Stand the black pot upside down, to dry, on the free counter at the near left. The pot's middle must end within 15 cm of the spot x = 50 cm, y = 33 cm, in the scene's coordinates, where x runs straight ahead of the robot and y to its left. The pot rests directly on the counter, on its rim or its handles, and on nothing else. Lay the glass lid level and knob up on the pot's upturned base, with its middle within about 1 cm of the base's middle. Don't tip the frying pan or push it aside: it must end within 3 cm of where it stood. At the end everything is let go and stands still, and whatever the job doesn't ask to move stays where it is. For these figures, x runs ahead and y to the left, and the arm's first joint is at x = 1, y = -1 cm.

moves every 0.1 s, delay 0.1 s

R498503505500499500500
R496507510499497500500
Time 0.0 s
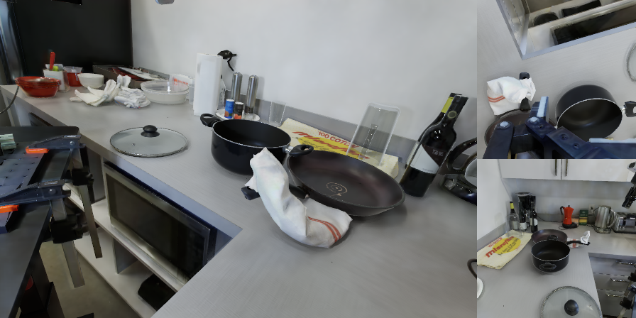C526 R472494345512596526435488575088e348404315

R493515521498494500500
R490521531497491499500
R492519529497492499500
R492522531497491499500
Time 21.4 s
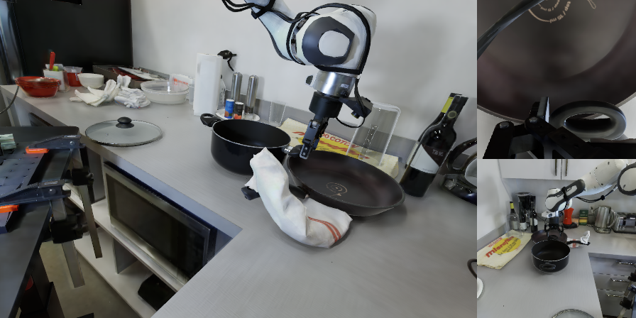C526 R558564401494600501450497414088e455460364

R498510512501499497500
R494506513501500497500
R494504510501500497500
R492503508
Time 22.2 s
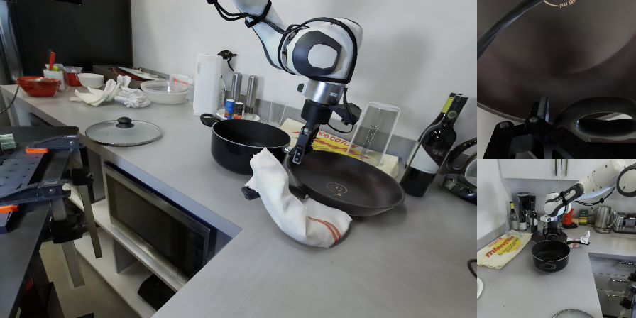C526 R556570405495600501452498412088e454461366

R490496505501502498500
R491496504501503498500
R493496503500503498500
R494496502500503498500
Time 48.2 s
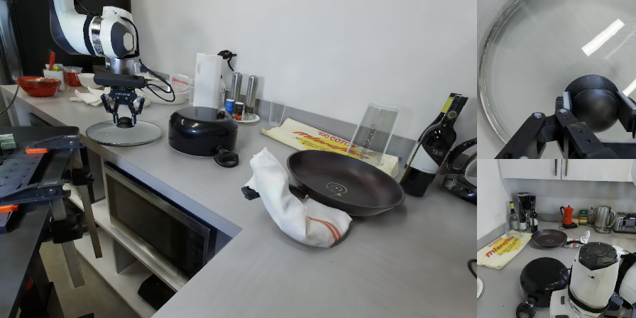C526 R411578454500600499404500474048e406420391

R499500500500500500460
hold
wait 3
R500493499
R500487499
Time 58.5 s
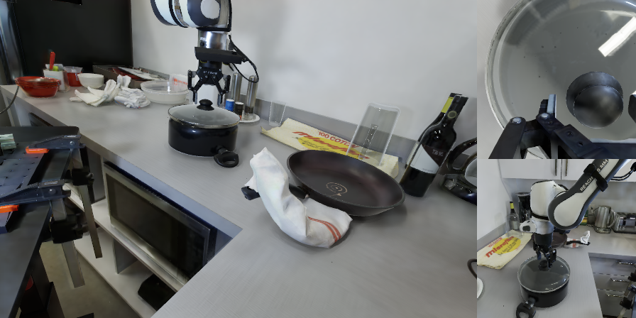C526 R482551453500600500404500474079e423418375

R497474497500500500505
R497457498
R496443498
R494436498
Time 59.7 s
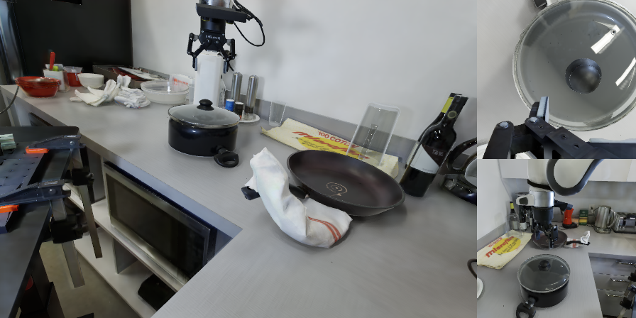C526 R483526452502600498403502475088e414409369

R495504500502500503500
R496503500
R497503500
R499502500
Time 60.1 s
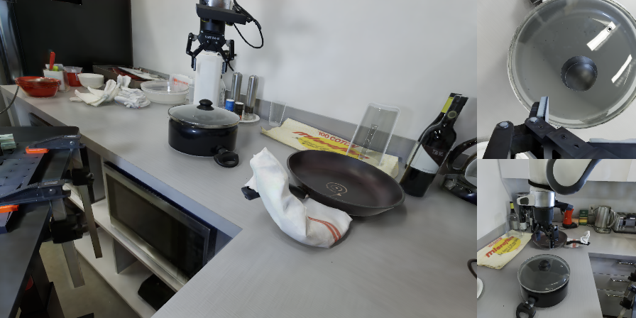C526 R481527452500600499403499474088e414409368

hold
hold
hold
hold
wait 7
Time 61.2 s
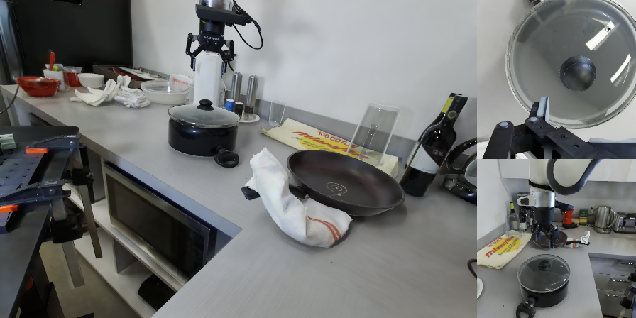C526 R481527452499600500403499474088e414409368

hold
hold
hold
hold
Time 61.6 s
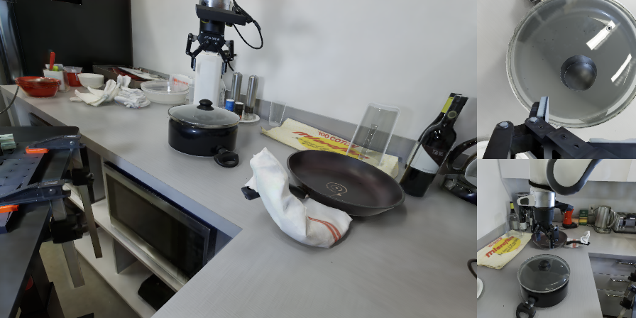C526 R481527452499600500403500474088e414409368

done
